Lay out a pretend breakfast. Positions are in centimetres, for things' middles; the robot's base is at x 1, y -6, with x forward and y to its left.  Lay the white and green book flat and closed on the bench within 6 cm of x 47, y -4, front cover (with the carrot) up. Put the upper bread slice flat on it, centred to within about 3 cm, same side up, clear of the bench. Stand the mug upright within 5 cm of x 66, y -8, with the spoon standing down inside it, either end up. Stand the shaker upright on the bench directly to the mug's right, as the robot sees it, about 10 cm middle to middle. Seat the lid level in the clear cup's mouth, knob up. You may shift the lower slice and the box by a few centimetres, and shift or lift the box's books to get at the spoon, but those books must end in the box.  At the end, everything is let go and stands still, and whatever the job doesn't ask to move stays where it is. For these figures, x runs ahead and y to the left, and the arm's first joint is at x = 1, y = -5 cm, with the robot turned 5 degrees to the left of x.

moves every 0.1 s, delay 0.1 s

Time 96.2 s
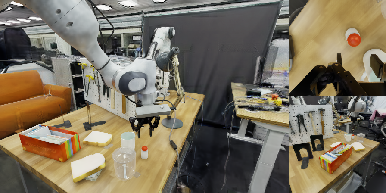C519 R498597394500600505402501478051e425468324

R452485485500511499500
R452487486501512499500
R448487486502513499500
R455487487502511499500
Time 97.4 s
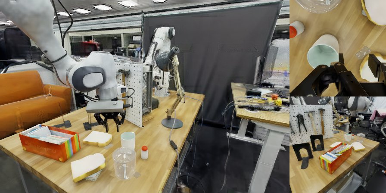C519 R463593395505599511400504503045e406453318

R455489488503512500500
R455488487503512500500
R451488487504513499500
R458489487503511499500
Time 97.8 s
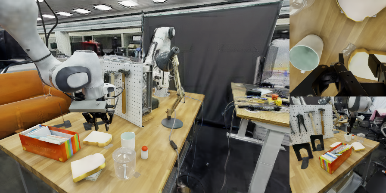C519 R451592396506599514401504513045e401450316

R456489487503511499495
R456489487503512499495
R453488487503513499500
R461489487502511500500
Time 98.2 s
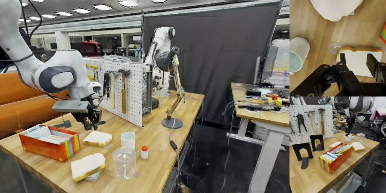C519 R438591396509598516403505522040e395448313

R459489487503511500500
R459490487503511499500
R454490487504512499500
R460491487503510500500
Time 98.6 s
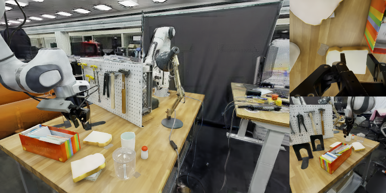C519 R424589397512598518405505532040e390445310

R458491487503511500500
R459491488503512500500
R455491488504513500500
R461492488503511501500
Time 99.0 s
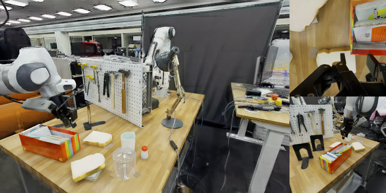C519 R412588398515597520409505540040e385444308

R460492488503511501495
R459492489504512501495
R455493489504513501500
R463494488503511501500
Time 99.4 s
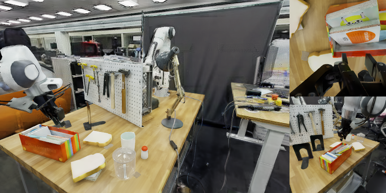C519 R401586398517596523412504548035e382443306

R462495487502511501500
R462496487502512500500
R461496488502513500500
R467495489502512499500
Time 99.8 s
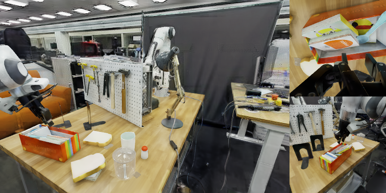C519 R388586398518595525417501555035e380443305

R475499491502511499500
R483503493502510498500
R488505493501509498500
R492507495501509498500
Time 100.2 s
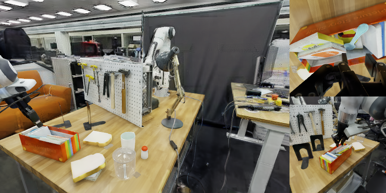C519 R379587397519595526421499561035e377443305

R494508496500508498500
R496508497500507498500
R497507497500506497500
R498507497501506497500
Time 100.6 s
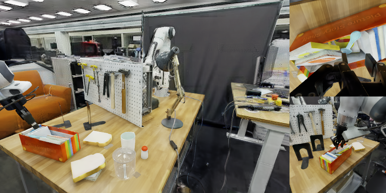C519 R376589397520595525424499565035e375444306

R497506497501505497500
R499505497501505497500
R501503497500504498500
R504502497500504498500
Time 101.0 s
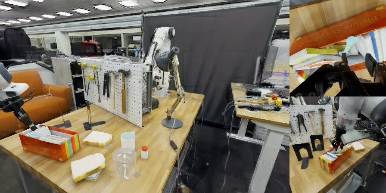C519 R373591397521594526425499567035e373445308

R505501497500503498500
R505500496500503498500
R505500496500503498500
R504500496
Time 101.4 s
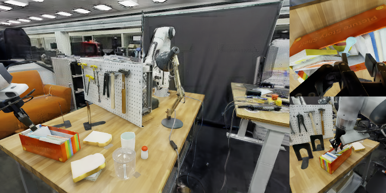C519 R374591397522594526426499568035e372445308

R503499497
R501499498
hold
hold
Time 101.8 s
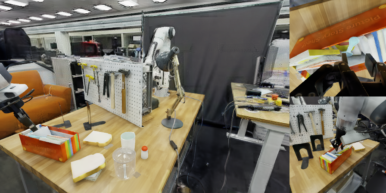C519 R375591396524594525427500569035e372445308

hold
R503509502
R505519505
R507528507500500501496
R506533510
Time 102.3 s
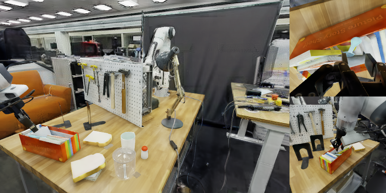C519 R376593396525594525428501569035e371446310

R505531511
R504528511
R503524511
R503520510
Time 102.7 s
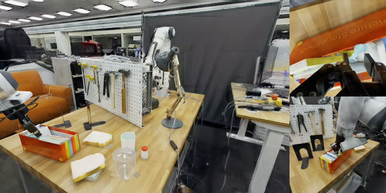C519 R377601397525594524428501569031e367450316

R503518509
R502516508
R502515507
R502514507
